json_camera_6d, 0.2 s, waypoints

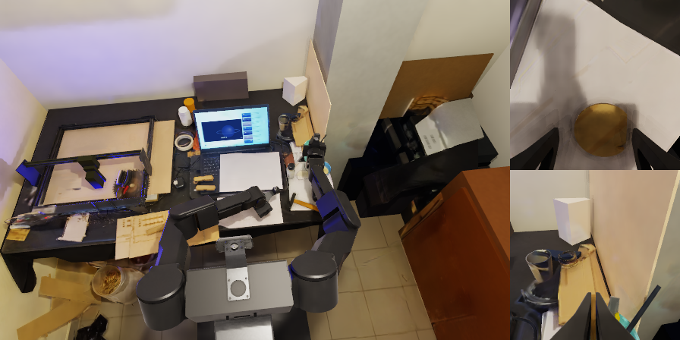R 274 -150 1455, 7 -74 67, 100 4 -6, 3. L 34 178 1427, 18 42 89, 54 71 -45, 61. Camera 1335, -3 -52 -85
{"right": {"position": [0.274, -0.150, 1.455], "rotation": [-0.015, -0.671, -0.741, 0.997, 0.044, -0.059], "gripper": 0.003}, "left": {"position": [0.034, 0.178, 1.427], "rotation": [0.823, -0.559, 0.102, 0.540, 0.713, -0.447], "gripper": 0.061}}

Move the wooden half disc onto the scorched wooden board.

{"right": {"position": [0.277, -0.135, 1.470], "rotation": [-0.018, -0.682, -0.731, 0.997, 0.043, -0.064], "gripper": 0.000}, "left": {"position": [0.034, 0.187, 1.432], "rotation": [0.824, -0.556, 0.111, 0.540, 0.710, -0.452], "gripper": 0.062}}
